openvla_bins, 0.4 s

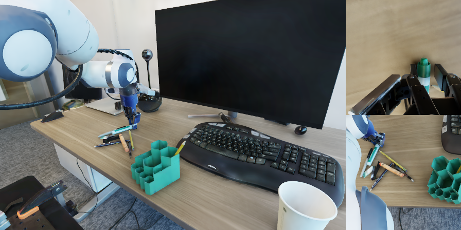R -187 49 873, 2 88 48, 60 37 -71, 31. Camera 388, -4 -92 -38

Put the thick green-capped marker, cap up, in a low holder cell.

128 128 128 128 128 128 87
